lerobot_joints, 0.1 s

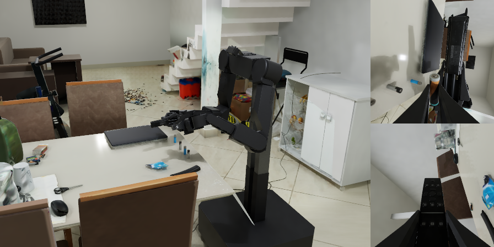R joints -8 2 19 -97 -108 -11 10, 481 -20 176, 84 53 8, -4 22 -98, 35. L joints 20 -19 -21 106 94 42 -49, 447 57 169, 42 -81 -40, 12 -39 91, 12. Camera 994 1682 813, -33 -88 -34, -94 35 0
{"right_j1.pos": -7.5, "right_j2.pos": 2.2, "right_j3.pos": 18.7, "right_j4.pos": -97.3, "right_j5.pos": -107.5, "right_j6.pos": -11.2, "right_j7.pos": 10.4, "right_grip.pos": 35, "left_j1.pos": 19.5, "left_j2.pos": -18.9, "left_j3.pos": -20.7, "left_j4.pos": 106.5, "left_j5.pos": 93.9, "left_j6.pos": 41.6, "left_j7.pos": -48.8, "left_grip.pos": 12}

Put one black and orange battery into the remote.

{"right_j1.pos": -7.5, "right_j2.pos": 2.2, "right_j3.pos": 18.7, "right_j4.pos": -97.3, "right_j5.pos": -107.5, "right_j6.pos": -11.2, "right_j7.pos": 10.4, "right_grip.pos": 0, "left_j1.pos": 19.3, "left_j2.pos": -16.3, "left_j3.pos": -19.9, "left_j4.pos": 107.0, "left_j5.pos": 93.1, "left_j6.pos": 41.1, "left_j7.pos": -48.0, "left_grip.pos": 0}
